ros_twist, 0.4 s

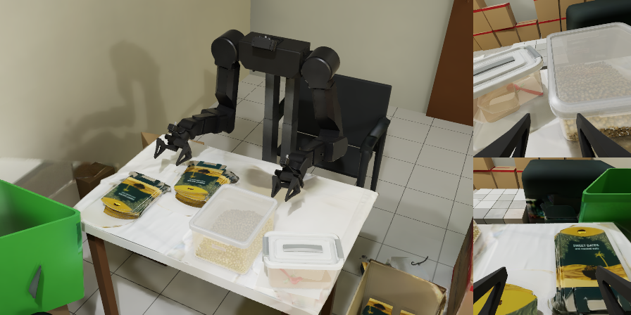R 445 -237 169, 93 -1 -37, -1 -100 1, 99. L 432 236 155, 95 0 -32, -5 -99 -14, 51. Camera 1718 748 1263, -73 -39 -56, -47 88 0

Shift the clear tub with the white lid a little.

right_twist: {linear: {x: 0.000, y: 0.000, z: 0.000}, angular: {x: 0.00, y: 0.00, z: 0.00}}
right_gripper: {position: 0.099}
left_twist: {linear: {x: -0.001, y: 0.039, z: -0.010}, angular: {x: -0.63, y: -0.24, z: 0.25}}
left_gripper: {position: 0.050}
